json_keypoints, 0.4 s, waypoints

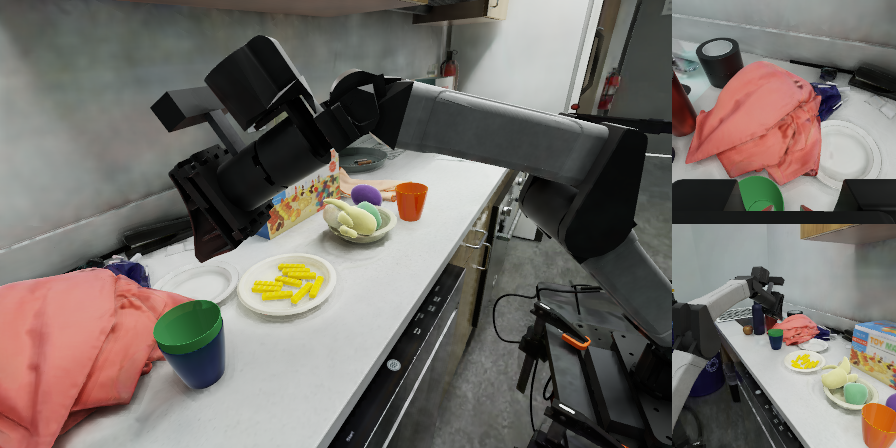R 574 219 171, 85 15 -51, 17 -99 -2, 23. Camera 288 473 374, 37 -81 -45, -92 -39 -5
{"arm": {"points": [472.5, 201.1, 232.3, 570.3, 240.4, 171.2, 577.5, 197.9, 170.4]}}

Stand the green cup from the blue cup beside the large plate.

{"arm": {"points": [475.2, 206.5, 205.8, 567.7, 241.6, 134.5, 574.4, 199.1, 135.2]}}
